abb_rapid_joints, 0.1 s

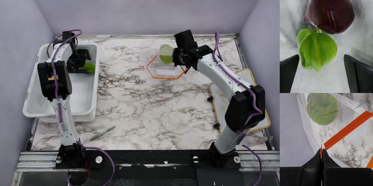R joints 25 97 85 -41 19 113, 430 -135 216, 65 -5 -76, -76 6 -65, 2. L joints 7 133 109 -50 4 -81, 511 329 46, 28 -2 -96, 96 -5 28, 82. Camera -195 16 970, 50 2 -87, 0 -100 -2
T_ROB_R: MoveAbsJ [24.6,96.6,85.3,-41.1,19.3,112.7], vmax, fine, tool0;
T_ROB_R: g_MoveTo 1.6;
T_ROB_L: MoveAbsJ [7.3,133.2,109.0,-49.6,3.8,-80.5], vmax, fine, tool0;
T_ROB_L: g_MoveTo 81.7;

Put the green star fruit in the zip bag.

T_ROB_R: g_MoveTo 0.0;
T_ROB_L: MoveAbsJ [6.8,133.5,107.1,-49.7,3.1,-81.8], vmax, fine, tool0;
T_ROB_L: g_MoveTo 82.4;
